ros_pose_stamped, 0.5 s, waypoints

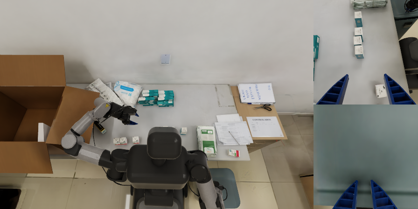R -95 -440 -168, 11 -18 -98, -99 -4 -10, 19. L 311 156 385, -3 -67 -74, -100 6 -1, 55. Camera -138 -5 1429, 48 1 -88, 1 -100 -1
right_pose: {position: {x: -0.0948, y: -0.4397, z: -0.1676}, orientation: {x: 0.713, y: -0.694, z: 0.100, w: 0.026}}
right_gripper: {position: 0.0192}
left_pose: {position: {x: 0.3109, y: 0.1564, z: 0.3854}, orientation: {x: 0.640, y: -0.680, z: 0.248, w: 0.258}}
left_gripper: {position: 0.0553}

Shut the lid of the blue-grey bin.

right_pose: {position: {x: -0.0948, y: -0.4384, z: -0.1860}, orientation: {x: 0.717, y: -0.690, z: 0.097, w: 0.029}}
right_gripper: {position: 0.0204}
left_gripper: {position: 0.0558}
